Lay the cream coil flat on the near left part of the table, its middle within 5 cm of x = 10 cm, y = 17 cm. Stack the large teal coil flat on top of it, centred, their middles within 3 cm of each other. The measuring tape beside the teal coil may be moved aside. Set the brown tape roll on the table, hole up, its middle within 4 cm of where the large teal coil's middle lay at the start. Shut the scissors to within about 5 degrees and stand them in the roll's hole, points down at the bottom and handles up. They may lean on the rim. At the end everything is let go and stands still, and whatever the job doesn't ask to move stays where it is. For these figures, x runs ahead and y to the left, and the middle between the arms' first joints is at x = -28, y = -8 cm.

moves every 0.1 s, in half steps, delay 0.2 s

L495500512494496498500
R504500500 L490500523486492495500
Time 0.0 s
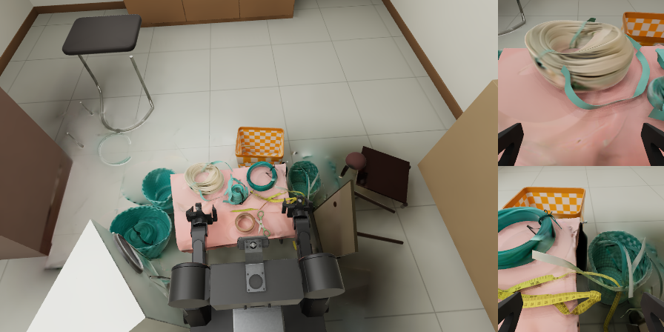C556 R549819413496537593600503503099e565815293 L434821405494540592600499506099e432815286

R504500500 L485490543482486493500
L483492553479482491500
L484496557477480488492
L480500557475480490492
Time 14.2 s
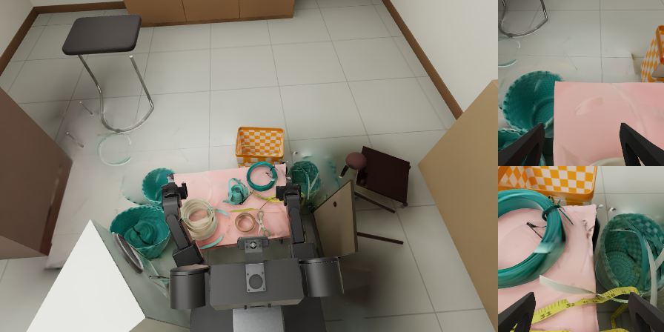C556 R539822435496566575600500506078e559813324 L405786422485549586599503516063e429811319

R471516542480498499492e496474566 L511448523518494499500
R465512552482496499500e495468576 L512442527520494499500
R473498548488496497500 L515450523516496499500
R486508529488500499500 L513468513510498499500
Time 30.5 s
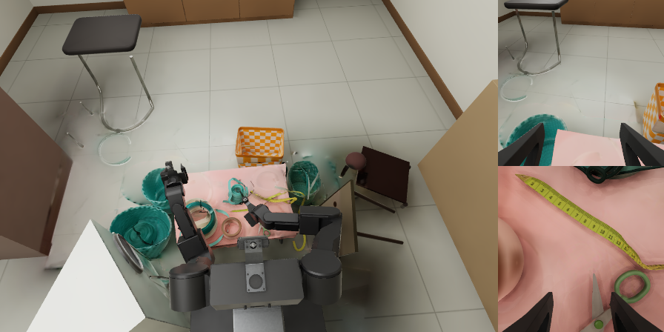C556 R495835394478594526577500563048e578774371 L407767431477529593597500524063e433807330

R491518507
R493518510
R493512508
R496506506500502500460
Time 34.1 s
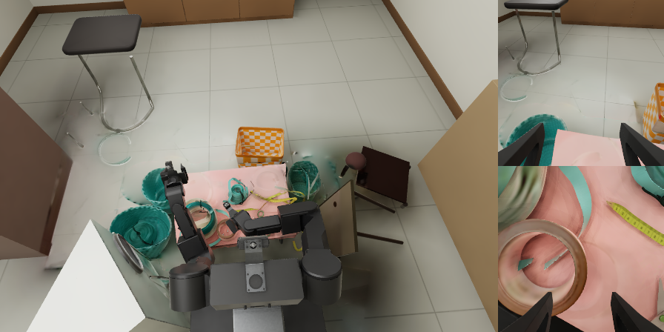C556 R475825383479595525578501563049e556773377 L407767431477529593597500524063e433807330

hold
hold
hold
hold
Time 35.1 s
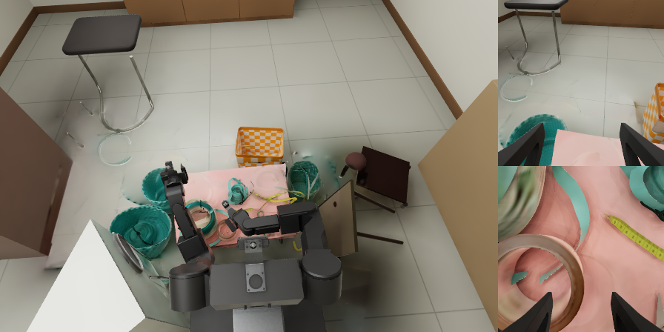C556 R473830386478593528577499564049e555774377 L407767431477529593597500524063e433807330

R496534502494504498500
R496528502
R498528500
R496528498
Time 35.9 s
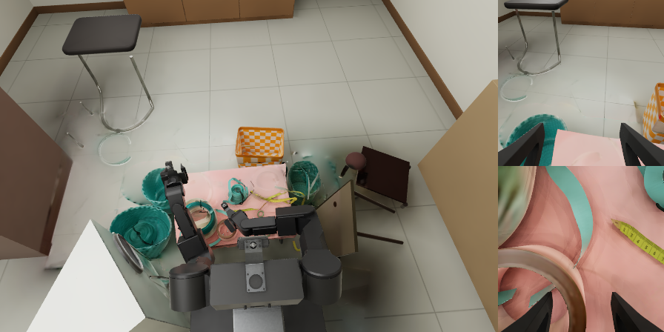C556 R471837389479594528577498564049e553777375 L407767431477529593597500524063e433807330

R498512494496502502460
R499512492496502500466
R503514492494504500484
R500512494496502500484
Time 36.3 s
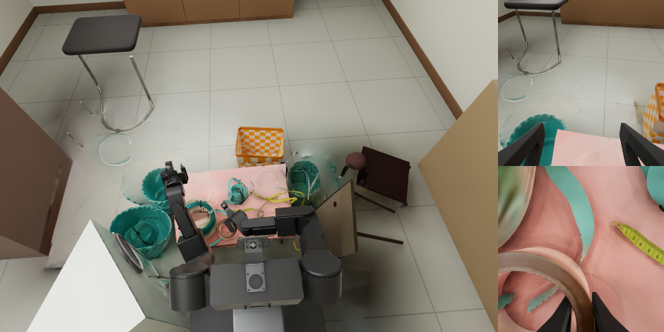C556 R471837389478594528577499564017e553778374 L407767431477529593597500524063e433807330

R502512494496502500484
R502512494
R502512494
R502510494
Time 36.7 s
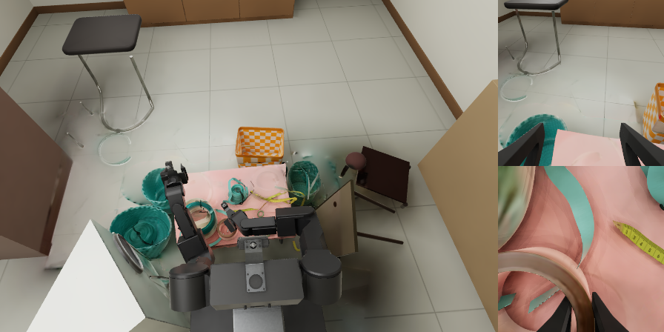C556 R471837389478594527577500563017e553778374 L407767431477529593597500524063e433807330

R502510496
R502508496
R502508496
R502508496
R502508496
R508484503
R511460511
R522428533500504500490
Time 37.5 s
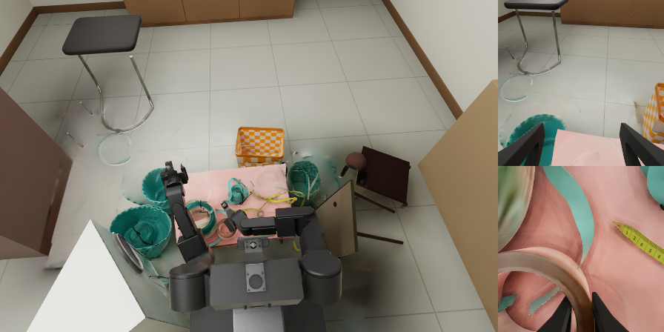C556 R471837388479594525578501563017e554776375 L407767431477529593597500524063e433807330

R528400558506506502490
R540392587510510505490
R544398593510512505490
R545426585508512503490
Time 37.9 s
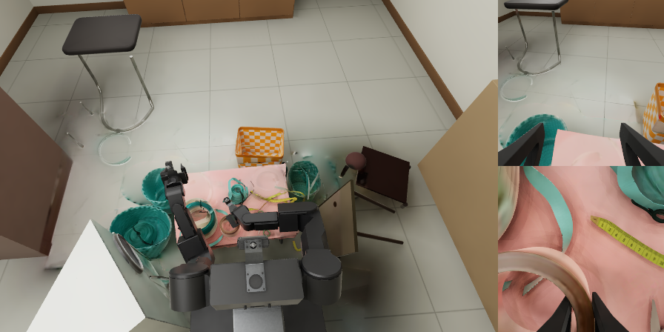C556 R478825397482595525582500557017e558770378 L407767431477529593597500524063e433807330

R539442577506510504490
R538454571506510502490
R547464581506514500490
R549470585506514500490
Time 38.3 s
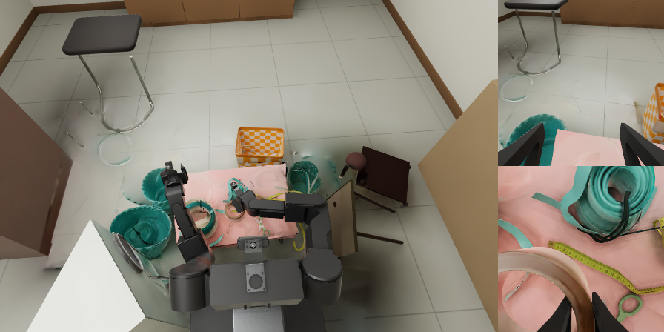C556 R484819407483595526585501553017e564764381 L407767431477529593597500524063e433807330

R550472587508516501490
R534474560506510500490
R532472560506510500490
R536472568506510502490
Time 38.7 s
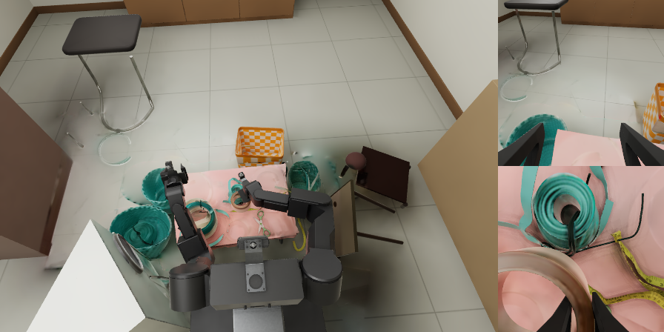C556 R492818419486595527589501546017e568762381 L407767431477529593597500524063e433807330

R549470585508514501490
R542470567508512499490
R538472565506512500490
R536474568506510502490
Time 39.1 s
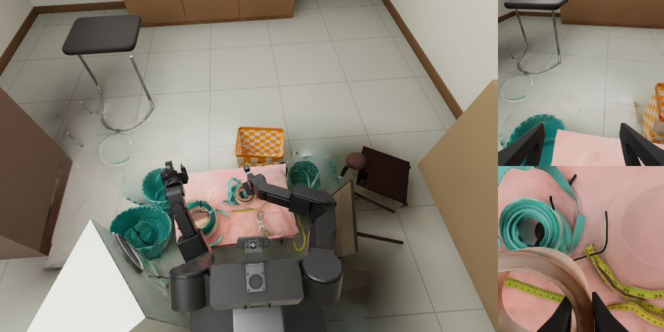C556 R499818429488595528592500540017e570760381 L407767431477529593597500524063e433807330

R547474585506514500490
R534470562506510500490
R534480562508510501490
R532492564506508500490
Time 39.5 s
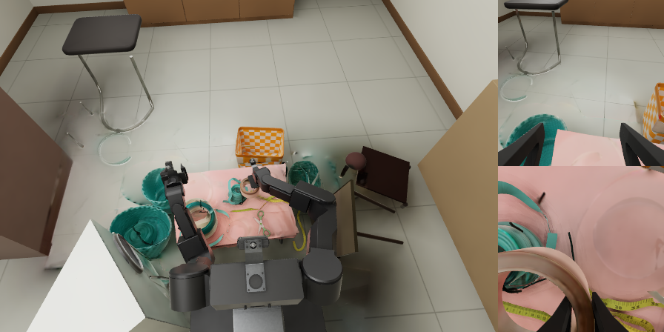C556 R505819438490595528594500534017e571759382 L407767431477529593597500524063e433807330

R545500575504514500490
R539504575506512500490
R531506572506510500490
R532510568504508500490
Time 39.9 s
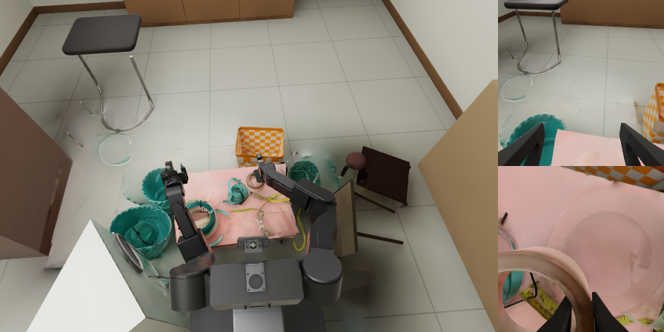C556 R512824448491595530595500530017e569758382 L407767431477529593597500524063e433807330

R525496552504508500490
R521496543506508500490
R511498543506504502490
R508504539
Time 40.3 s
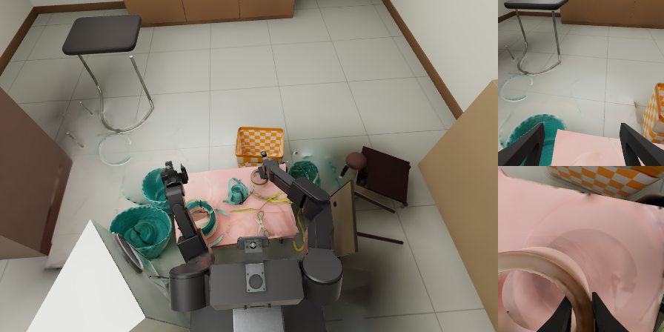C556 R517830455492595531597499526017e564759383 L407767431477529593597500524063e433807330

R510500535504504500490
R508486527504504500490
R505486522
R495486520506500502490
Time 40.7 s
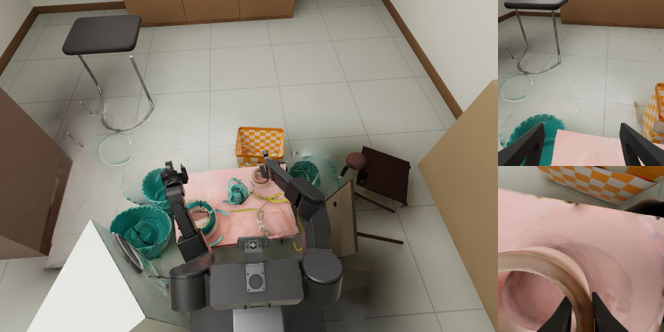C556 R520836459493595530597499524017e560760383 L407767431477529593597500524063e433807330

R493490518
R491492513
R495496512
R493490512
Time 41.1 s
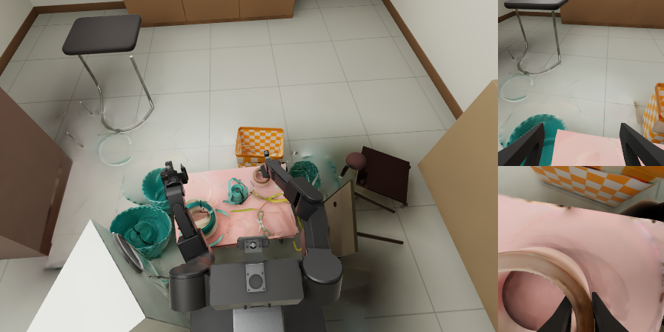C556 R520837460493595531597499524017e558760384 L407767431477529593597500524063e433807330

R493492512
R495496510
R496494506502500500540
R498494504502500500540
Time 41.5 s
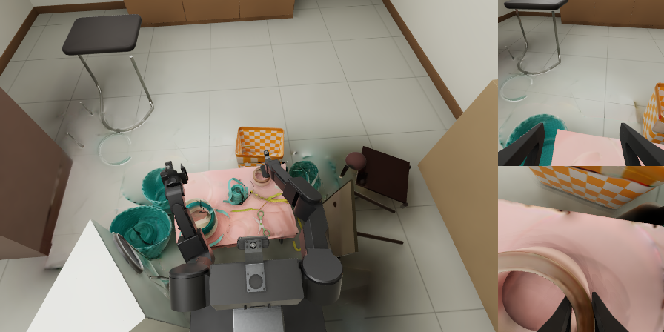C556 R519837461493594532597499524017e557760384 L407767431477529593597500524063e433807330

R496494504502500500537
R496492504502500500517
R496492504
R494492504
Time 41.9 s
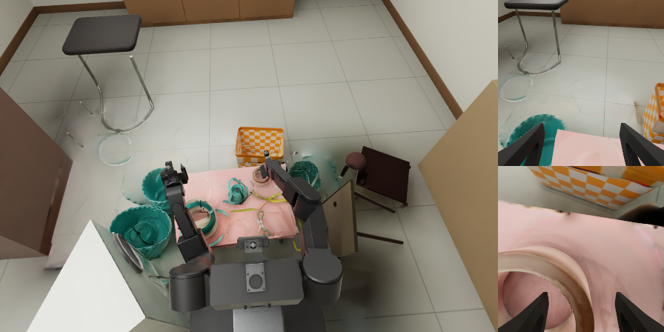C556 R519838461493594532597499524059e557760384 L407767431477529593597500524063e433807330

R494492504
R494492504
R494492504
R496494504
R494494504
R496496502
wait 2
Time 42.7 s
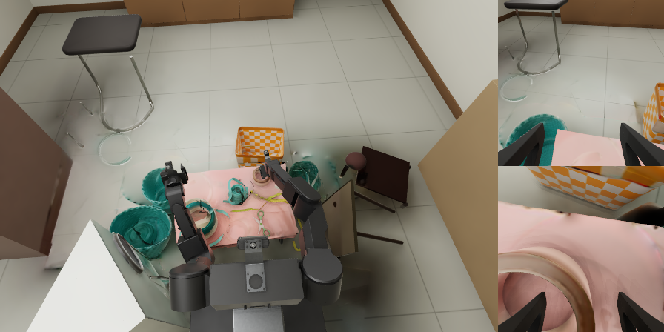C556 R519838461493594532597499524060e557760384 L407767431477529593597500524063e433807330

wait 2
R500476500498492500500
R500452498496484498500
R502432494500474494500
R511428489503468492500
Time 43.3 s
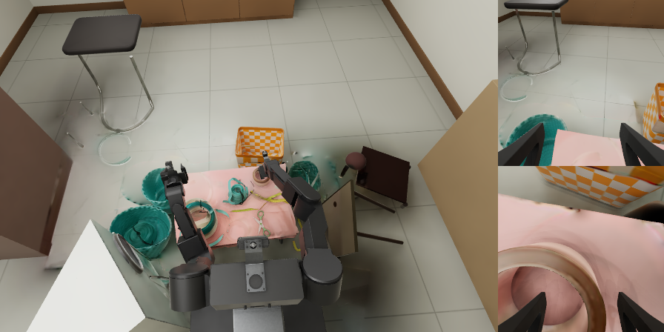C556 R516835459490595529596501529060e559759384 L407767431477529593597500524063e433807330

R500454462501464492505
R492474443499464492505
R484486433497462492538
R488490431497462492536
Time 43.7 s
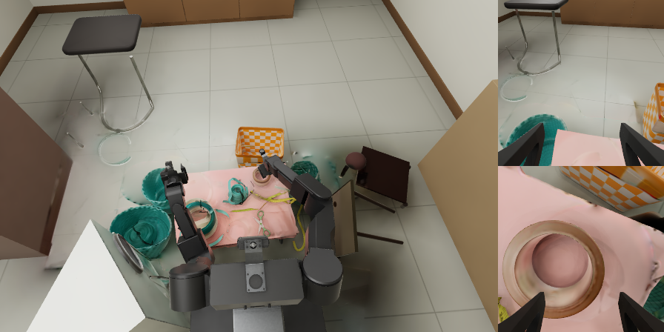C556 R516825453489596525586497550064e569754384 L407767431477529593597500524063e433807330

R490496431497462492522
R494498433497462492505
R494504433495464492500
R496508438497464492500
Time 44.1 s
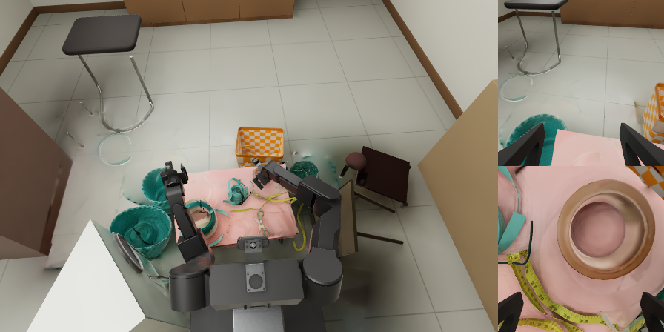C556 R512824439487597519569495572099e576753382 L407767431477529593597500524063e433807330

R496510440497464492500
R498512438497466490500
R498512440497466490500
R496510438495464492500
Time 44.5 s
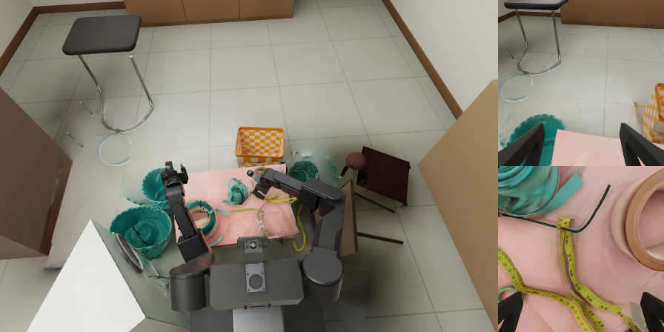C556 R509826424488599512545495589099e579753381 L407767431477529593597500524063e433807330

R498510440497466492500
R500510442499466490500
R498510442497464490500
R496508442497464492500
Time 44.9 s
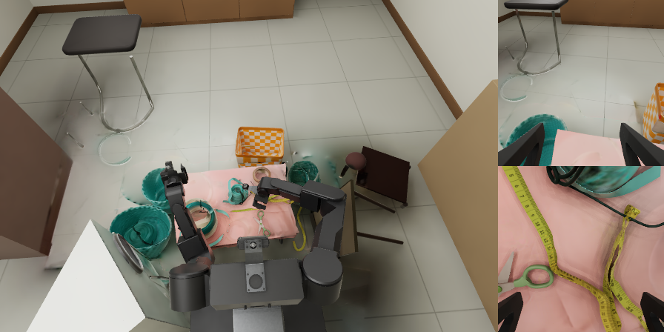C556 R507829410492600505520497598099e579753381 L407767431477529593597500524063e433807330

R494510443499466492500
R492512441497466492500
R494508464498478494500
R492510469500482496500
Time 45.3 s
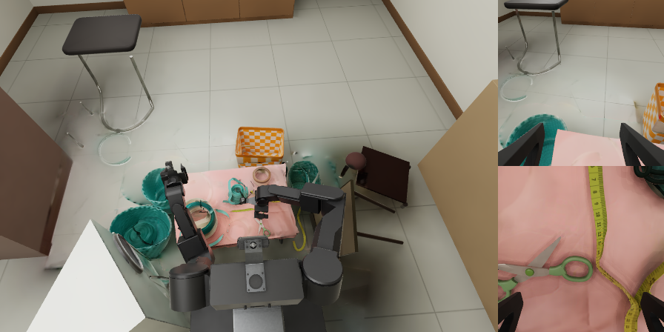C556 R506831400496600501498499600099e578752382 L407767431477529593597500524063e433807330

R494514468498482496500
R494518464496482496500
R492518469498484496500
R497512480500490496500
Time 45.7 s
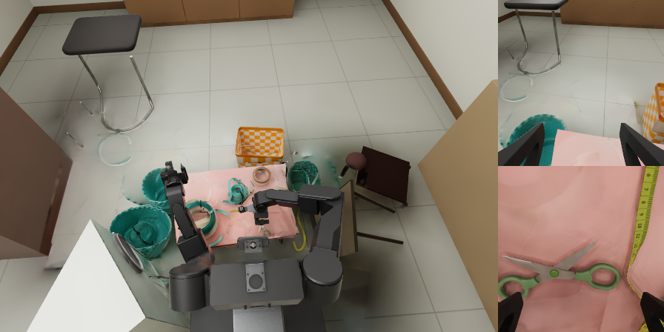C556 R504833394498600500485500599099e576753382 L407767431477529593597500524063e433807330

R499514482498494498500
R499514480498494498500
R499518480498492498500e488500503
R496518476496492498500e488502503
